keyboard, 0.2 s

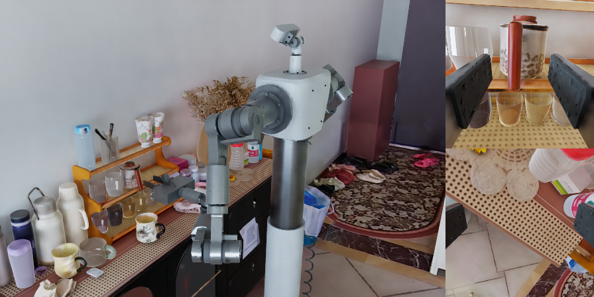R 195 729 2168, -23 96 13, -5 -15 99, 94. L -300 734 1611, -79 1 61, 61 -5 79, 47. Camera 944, 0 34 94, 100 0 0

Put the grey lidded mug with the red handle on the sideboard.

L> a30 f2 w17 e3
